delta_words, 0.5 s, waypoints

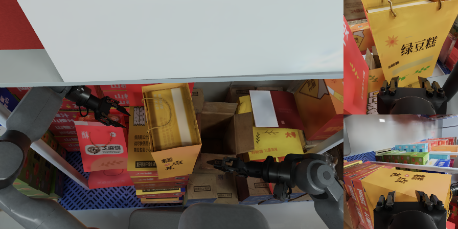R 157 945 271, -79 56 26, -56 -82 6, 52. L -152 1007 457, 75 64 -18, -24 1 -97, 52. Camera 1077, 2 90 43, 100 -2 0

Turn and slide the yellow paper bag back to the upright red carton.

R right 0 L right 68 down 58 away 67 tipaway 11 cw 15 tipleft 8 close 1
